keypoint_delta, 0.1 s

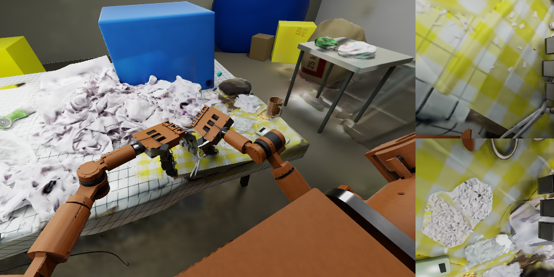R 24 580 592, 46 88 8, -21 19 -96, 95, tips -130 -37 143, -200 -145 124, -176 -173 113, -151 -202 108. L -140 575 461, -5 96 -28, -8 28 96, 110, tips -132 42 141, -203 167 114, -177 196 114, -149 221 102. Base. Head -29 43. Camera 611, -1 68 73, 100 2 0

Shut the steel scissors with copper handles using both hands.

R499484497493504498501500505t500500500i500500500m498497505r500500500 L499481498501499497502503505t500500500i499501500m500500500r501499501 B500500500 E500500
